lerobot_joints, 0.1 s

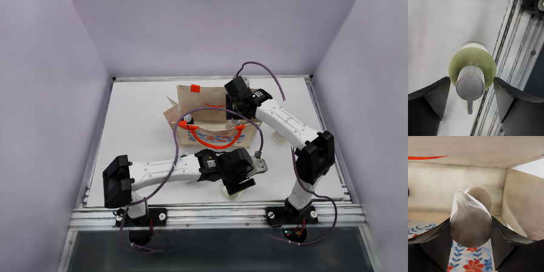R joints 34 103 96 -50 18 28, 377 -89 183, 57 3 -82, 3 -100 -1, 47. L joints -75 92 74 -38 -1 0, 104 -71 151, 15 -55 -82, -96 -27 0, 60. Camera -167 50 963, 50 0 -87, -1 -100 0
{"right_j1.pos": 34.0, "right_j2.pos": 102.9, "right_j3.pos": 95.6, "right_j4.pos": -50.4, "right_j5.pos": 18.1, "right_j6.pos": 27.9, "right_grip.pos": 54, "left_j1.pos": -75.3, "left_j2.pos": 91.6, "left_j3.pos": 74.0, "left_j4.pos": -38.0, "left_j5.pos": -0.6, "left_j6.pos": -0.4, "left_grip.pos": 70}

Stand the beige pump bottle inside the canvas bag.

{"right_j1.pos": 31.1, "right_j2.pos": 98.6, "right_j3.pos": 91.9, "right_j4.pos": -50.9, "right_j5.pos": 16.3, "right_j6.pos": 23.2, "right_grip.pos": 1, "left_j1.pos": -75.3, "left_j2.pos": 91.6, "left_j3.pos": 74.0, "left_j4.pos": -38.0, "left_j5.pos": -0.6, "left_j6.pos": -0.4, "left_grip.pos": 70}
